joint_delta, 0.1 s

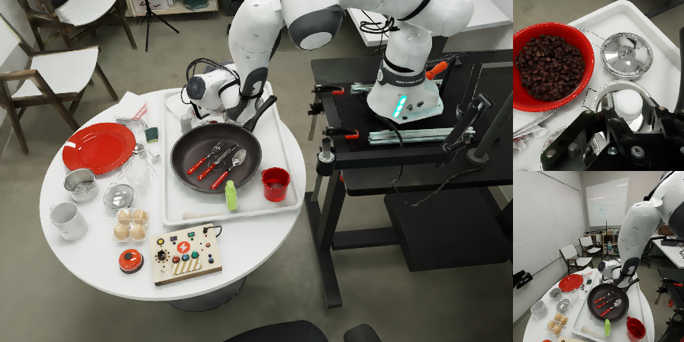R joints 20 68 -31 -106 -9 146 -50, 471 -229 85, -34 -56 -75, -86 51 1, 38. Camera 513 874 1072, -7 -63 -78, -99 12 -1

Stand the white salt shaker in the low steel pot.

R491517511514512502511462
